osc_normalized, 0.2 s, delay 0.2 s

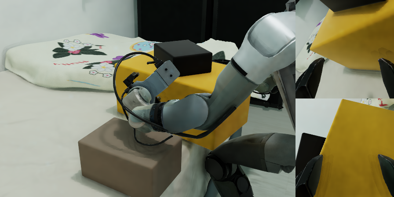R 326 -224 567, 89 44 13, 20 -12 -97, 78. L 369 56 596, 53 -83 -19, -64 -24 -73, 78. Camera -176 682 941, 60 -69 -42, -76 -65 -2

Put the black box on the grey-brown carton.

[-0.002, -0.016, 0.089, -0.320, -0.035, 0.050, -1.00, 0.055, 0.030, 0.094, -0.011, 0.016, -0.004, -1.00]
